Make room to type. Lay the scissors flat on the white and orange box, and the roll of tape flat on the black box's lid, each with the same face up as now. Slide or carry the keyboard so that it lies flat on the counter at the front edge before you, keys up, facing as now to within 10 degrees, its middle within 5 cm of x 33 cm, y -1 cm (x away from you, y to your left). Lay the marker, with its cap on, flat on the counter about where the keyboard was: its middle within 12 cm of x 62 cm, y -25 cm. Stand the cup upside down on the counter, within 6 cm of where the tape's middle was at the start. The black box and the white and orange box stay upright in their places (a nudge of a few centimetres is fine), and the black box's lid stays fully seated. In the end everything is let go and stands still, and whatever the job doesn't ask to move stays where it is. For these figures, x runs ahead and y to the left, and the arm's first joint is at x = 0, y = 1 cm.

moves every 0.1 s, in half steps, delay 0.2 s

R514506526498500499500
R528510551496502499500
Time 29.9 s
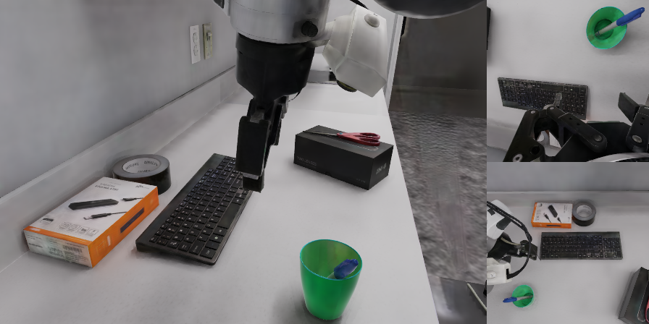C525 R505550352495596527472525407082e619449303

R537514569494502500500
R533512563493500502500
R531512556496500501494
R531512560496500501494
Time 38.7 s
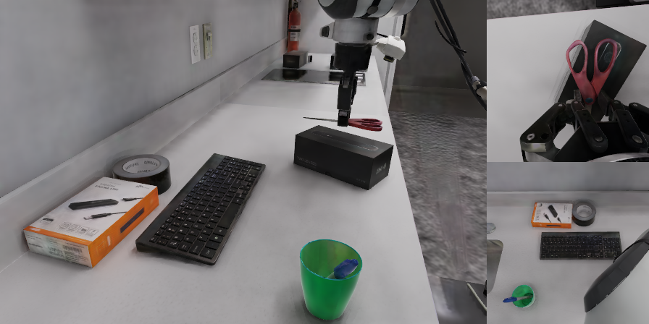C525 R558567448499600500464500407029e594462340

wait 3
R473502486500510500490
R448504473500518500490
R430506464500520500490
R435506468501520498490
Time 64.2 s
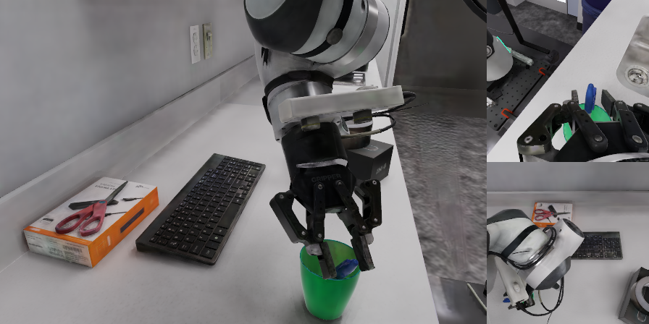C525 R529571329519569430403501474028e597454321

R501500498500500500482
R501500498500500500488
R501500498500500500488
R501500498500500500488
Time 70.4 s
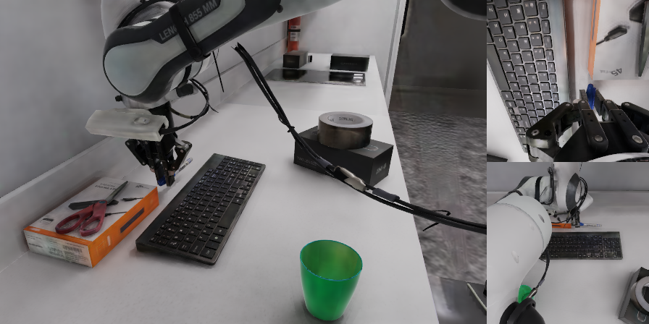C525 R461586412506599514406501534012e557492341

R501532498
R508518496
R510510495
R510506495
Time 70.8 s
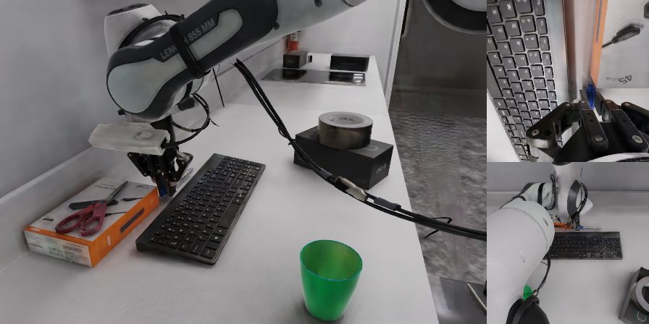C525 R461592412506599514406501533012e556494342

R513502494
R515498493
R515498493
R515500493
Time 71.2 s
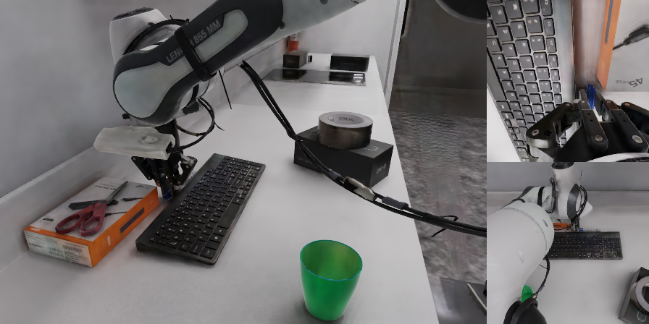C525 R464593411506599514406501533012e558491341

R515502493
R510502495
R507502498
R504502499
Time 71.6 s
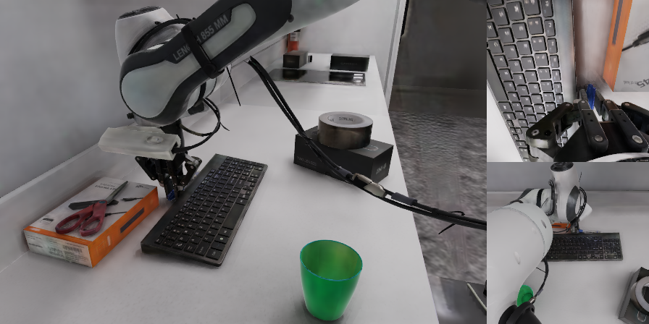C525 R466593410505599514406500533012e559489340

R504502499
R504502499
R504502499
R504502499
R504502499
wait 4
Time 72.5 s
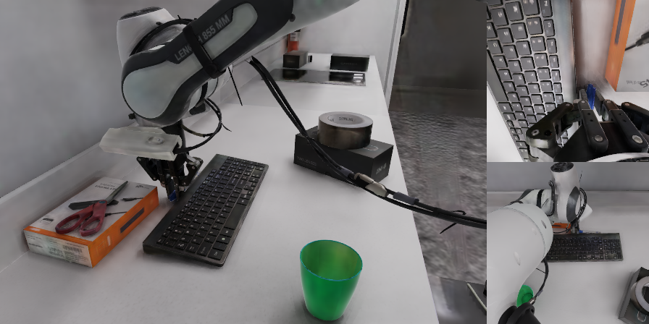C525 R466593410506599514406501534012e559488340

hold
R500500500500500500514
R500500500500500500512
R500500500500500500512
hold
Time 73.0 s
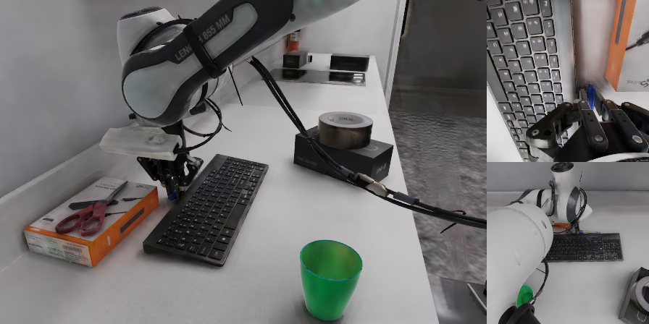C525 R466593410506599514406501534020e559488340

hold
hold
hold
hold
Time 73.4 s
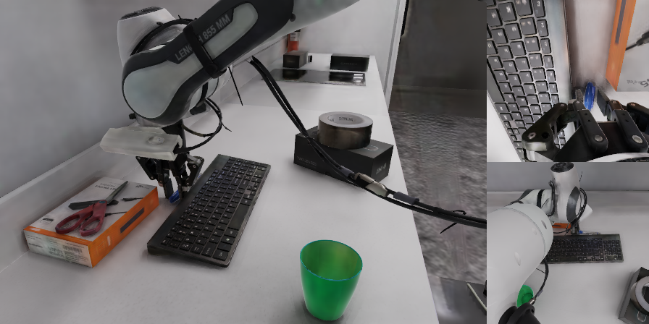C525 R466593410506599514406501534025e560487340

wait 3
R499462491
R499424485
R515418469490500503505
R534448459481498506505
R548490460477498511509
R548496462477498511500
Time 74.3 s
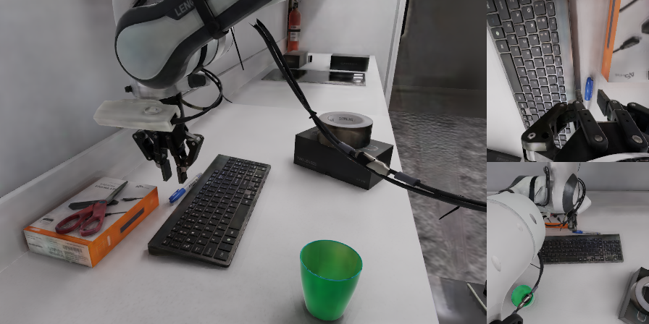C525 R470580403505600507406503533030e565480338

R547492451477498511508
R547492453478498509500
R549494458478498509509
R547494458477498511505
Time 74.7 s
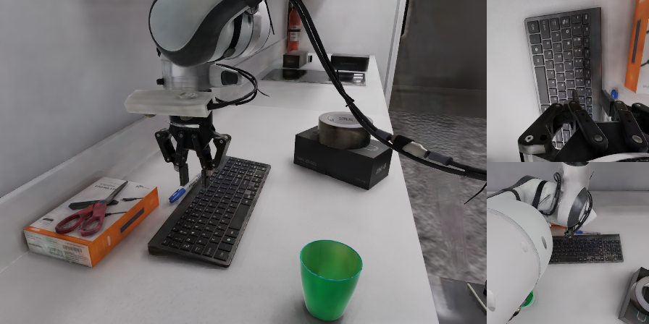C525 R479580396500600492405503532037e573472337

R548492456477498511509
R550492456477500511500
R548492456478500509509
R547492458479498511500
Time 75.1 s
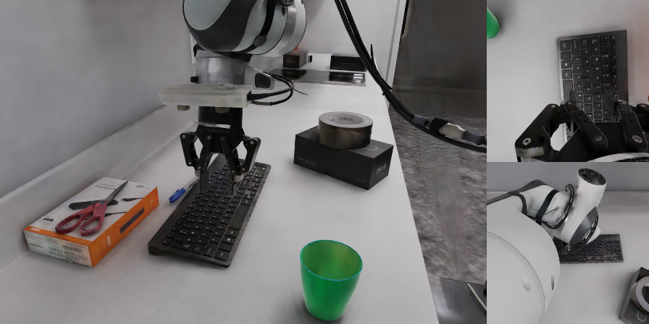C525 R492579385494596473405503531049e582465335

R547490458479498511509
R549490458477500511505
R548492460478500509509
R547492459478498509500
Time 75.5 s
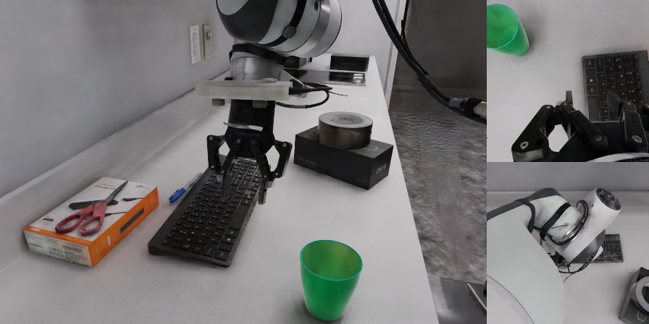C525 R503577376489590458405502530059e589461333

R547492458480498510509
R547490459479500511505
R548492462477500511509
R548492460478500509505
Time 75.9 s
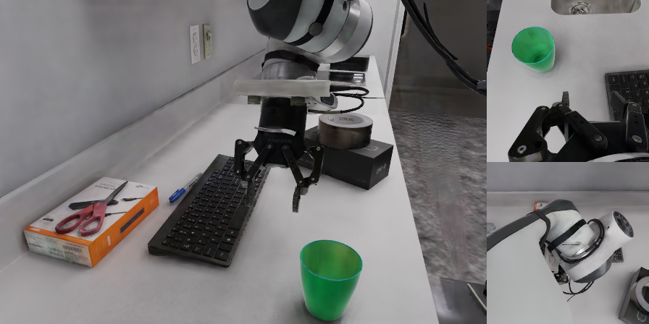C525 R513576366485581443404502528068e594458331

R542492466480500508508
R534492470485500507500
R527494478487500508500
R513496492494500506500
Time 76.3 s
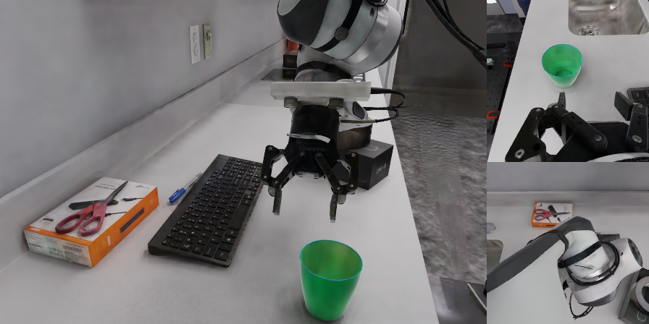C525 R522575359482571432404502528076e597457330

R511496493496500505505
R508494490497500503505
R512496490494500504500
R510498495494502504500
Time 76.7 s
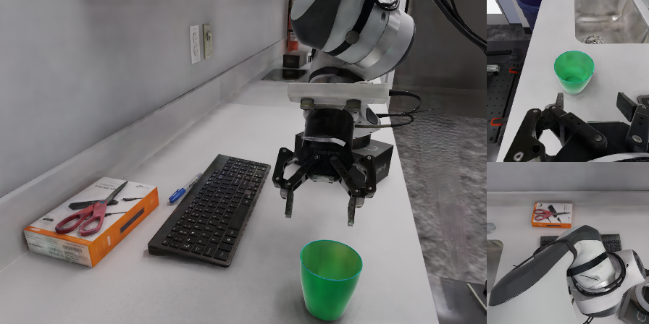C525 R527574355481566427404502527083e599456330

R508496496494502504500
R506498496
R506498496497500503500
R506496496
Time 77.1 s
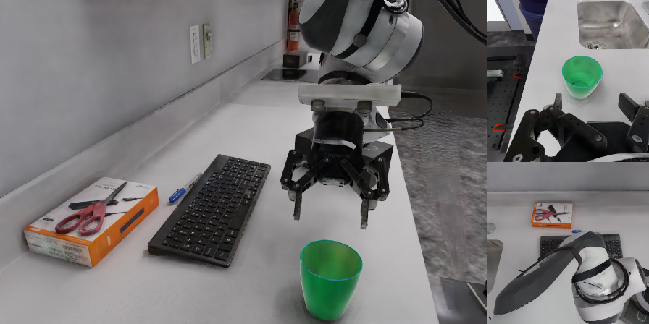C525 R529574353480563425404502527083e600456329

R502498501
R498498506
R495498507
R495500507
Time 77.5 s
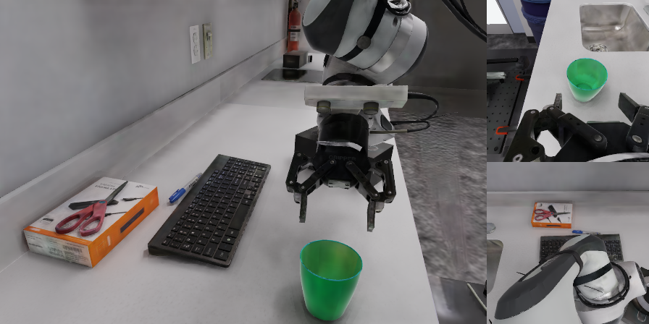C525 R531574352480562424404502526083e600456329

R496500505
R496500505
R497498503
R497500503
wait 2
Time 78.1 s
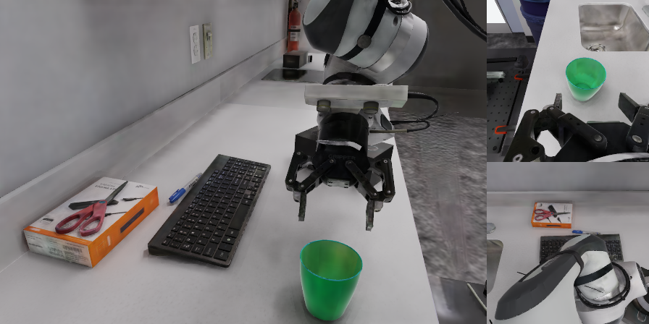C525 R531574352479562424404501527083e600455329

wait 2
R494514481
R490528462
R486538450
R487536455
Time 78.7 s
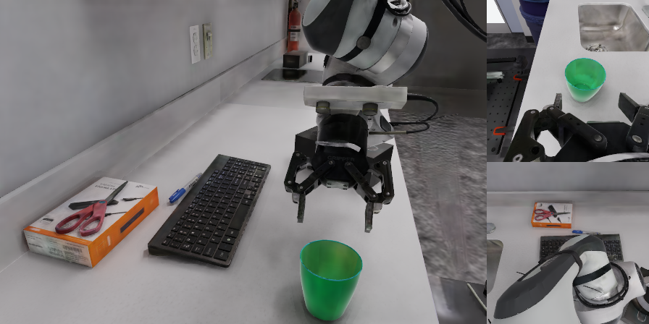C525 R530576349479562424404501527083e600456329

R487532459
R490532462
R492522474
R495514483
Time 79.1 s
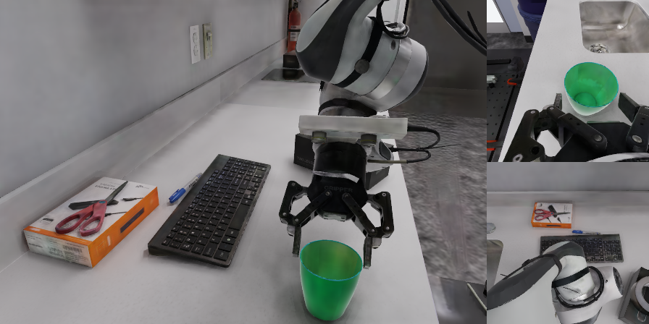C525 R527583340480562424404501527083e598456328

R496510488
R497508490499500502460
R498504495499500502460
R499500502500500500460
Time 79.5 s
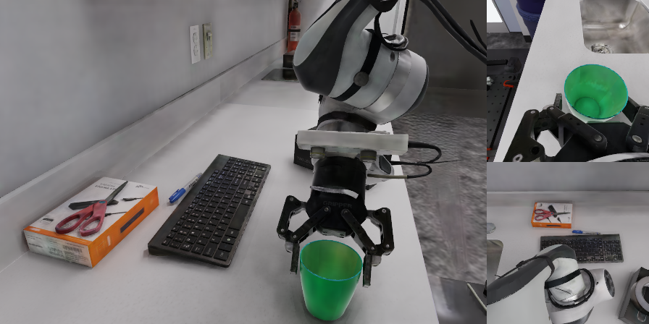C525 R527586337479562424404501527081e597456328

R500500500500500500460
R500500500500500500460
R500500500500500500460
hold
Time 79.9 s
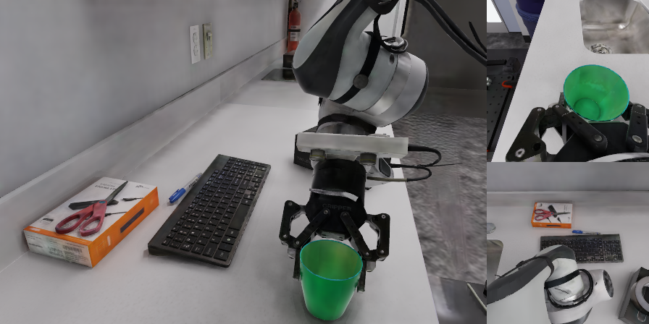C525 R526586337479562424404500527072e597456327

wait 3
R500474500
R500450500
R502454501
R504482499
R503508497
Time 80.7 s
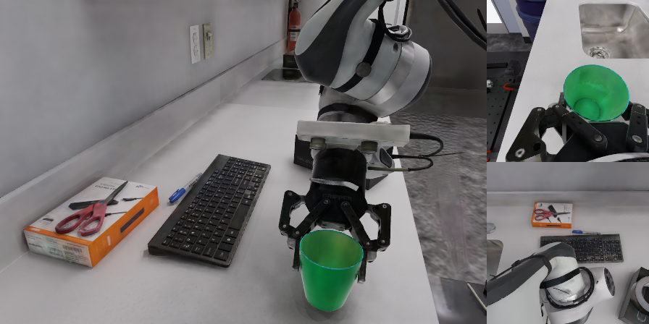C525 R526579337479562425404500527072e599455326

R500506500
R497496503
R499496502
hold
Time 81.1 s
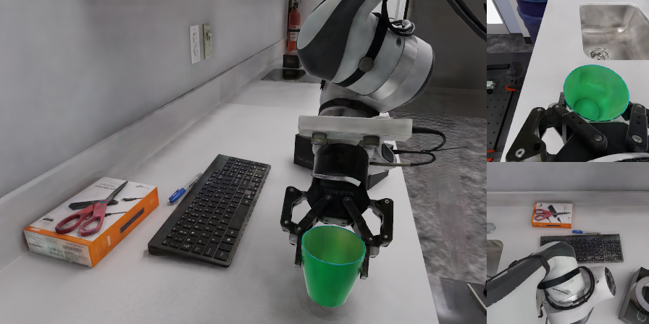C525 R526580337479562424404500527072e599454325

hold
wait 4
R500500500515500495490
R499500502531500490490
R501498498541498487490
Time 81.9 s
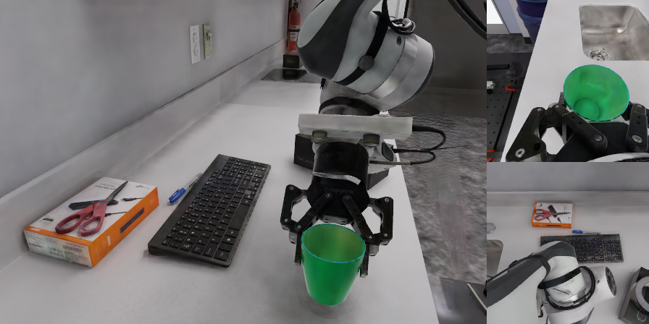C525 R526580338479563426404500527072e601453322

R501500496540500489490
R504508506538500490490
R504506506538500488490
R503502503538500488490
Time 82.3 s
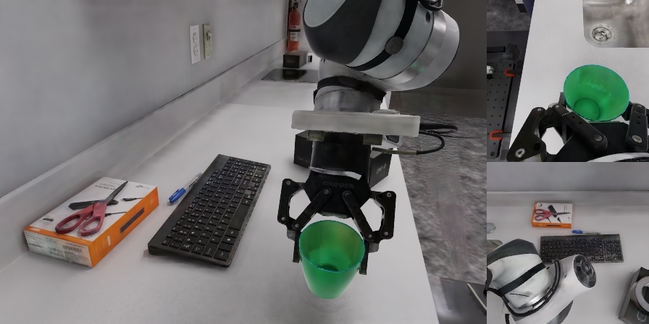C525 R526580338485583447404500527072e608451310

R501502503540500489490
R505506504538500488490
R502506505538500488490
R502506507538500488490
